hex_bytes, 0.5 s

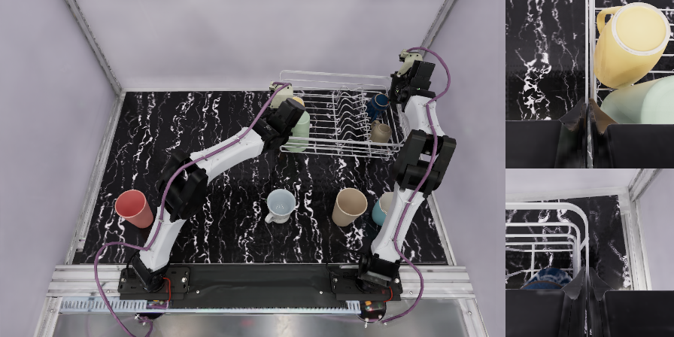R 483 814 775, 10 56 82, 99 -4 -9, 2. L 77 794 632, 8 51 86, 100 -4 -7, 4. Camera 952, -1 86 50, 100 1 0

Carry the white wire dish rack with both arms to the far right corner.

7E290F82F7FE7FC805FFF7EB90D828811806803FFF
